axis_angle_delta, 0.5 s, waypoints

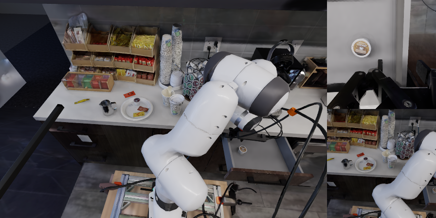R 376 -383 -14, 0 1 -100, 2 100 1, 60. Camera -204 2 852, 67 8 -74, 12 -99 0

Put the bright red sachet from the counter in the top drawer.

position: 0.8 20.2 8.2; rotation: -0.05 0.02 -1.00 15.2; gripper: 5.9
